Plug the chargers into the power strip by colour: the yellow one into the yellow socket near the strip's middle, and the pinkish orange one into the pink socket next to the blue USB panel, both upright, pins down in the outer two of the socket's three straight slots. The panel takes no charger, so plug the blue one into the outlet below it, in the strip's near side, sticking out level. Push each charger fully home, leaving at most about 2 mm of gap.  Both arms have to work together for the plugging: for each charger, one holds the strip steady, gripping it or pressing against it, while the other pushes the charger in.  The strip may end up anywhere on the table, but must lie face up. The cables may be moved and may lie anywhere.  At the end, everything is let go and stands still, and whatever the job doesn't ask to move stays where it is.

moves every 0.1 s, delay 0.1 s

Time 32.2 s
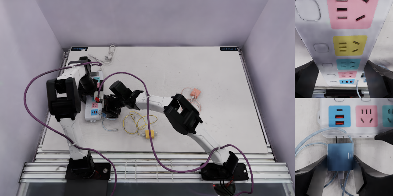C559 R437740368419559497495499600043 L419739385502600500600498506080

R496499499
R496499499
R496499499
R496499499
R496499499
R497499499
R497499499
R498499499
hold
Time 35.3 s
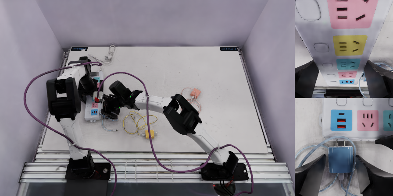C559 R436740368419558495494499600054 L419739385502600500600498506080

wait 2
R501497501
R501494501
R501494500500500501460
R501494499500500501460
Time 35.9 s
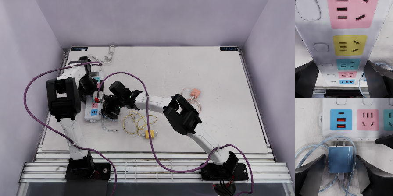C559 R436740368419558496494499600045 L419739385502600500600498506080

R500494499500500501460
R500494499500500501460
R500494499500500501460
R500494499500500501460
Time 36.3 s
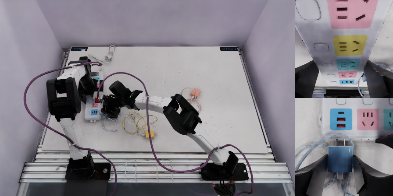C559 R436740368419558496494499600044 L419739385502600500600498506080

R499493499500500497490
R498492499501500493490
R498491500501500489490
R495492500502500487490
R495497499502500491490
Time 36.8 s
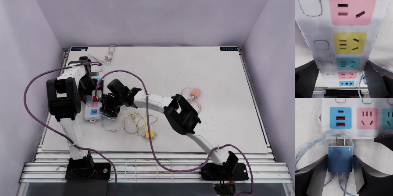C559 R436738369424565496495500600044 L419739386502600501600498506080

R496498498502499495490
R499499498 L501499498
R498498499 L501499498
R497498499
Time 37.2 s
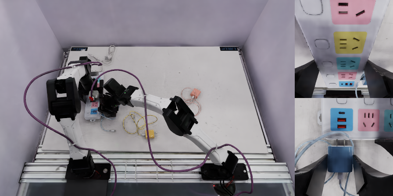C559 R436738368427568497495500600044 L419739386502600501600498506080

R497498499
R497498499
R496499499
R496499499
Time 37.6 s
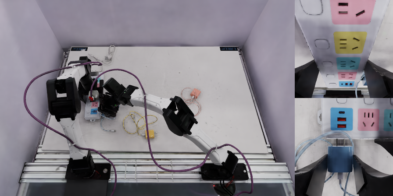C559 R436737368427569497495499600044 L419739386502600501600498506080

R496499499
R497499499
R498499499
R498499499
R498499499
R498499499
R498499499
R498499499
R498499499
R498499499
R498499499
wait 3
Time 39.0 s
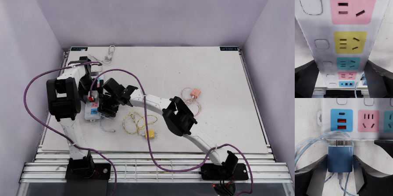C559 R435737368427569497494499600044 L419739386502600501600498506080

hold
hold
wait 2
R500502500 L499502501
R500505500 L500505501
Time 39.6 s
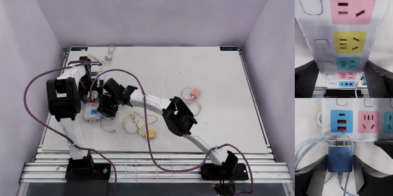C559 R435737368427568497494498600044 L419739386502600500600498506080

R500508500 L500507501
R501510500 L500510501
R502510500499500499514 L500509501
R503509500499500498513 L500509500
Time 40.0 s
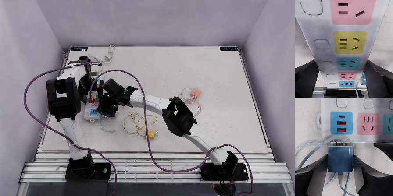C559 R434738368426567497494497600044 L418739386501600500600499506080

R504509500499501498513 L501509500
R506510500498501497500 L501509499
R508511501498501496500 L502509499
R511513501497502495500 L502509499
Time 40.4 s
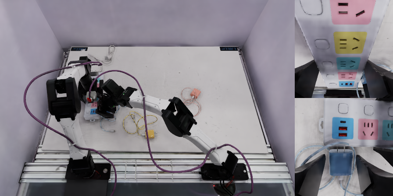C559 R432737368424565497493496600056 L418739386501600501600499506080

R511513502497502495500 L501508499
R511512501497502495500 L501507498
R510511501497501495500 L501506498
R508509500498501496500 L501505498
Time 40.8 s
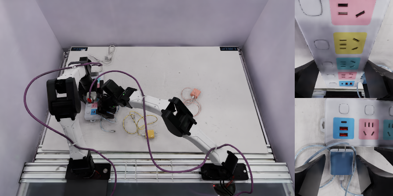C559 R433738367426567496493497600056 L418740386502600501600498506080

R506505501 L501504499
R503500503 L500503499
R502498503 L500502499
R501498503
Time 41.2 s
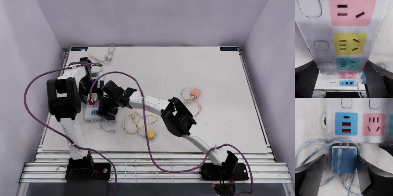C559 R435740367427569495493499600056 L419741386502600501600498506080

R500498503
R499497502
R499497502
R499498502
R499498502
R499497502
R499497501
R499498501
R499498501
R499497501
R499498501
R499498500
R499497501
R499498500
R499498500
R499498501
R499498500
R499498500
R505476501
R511454501
R509447499499508500494
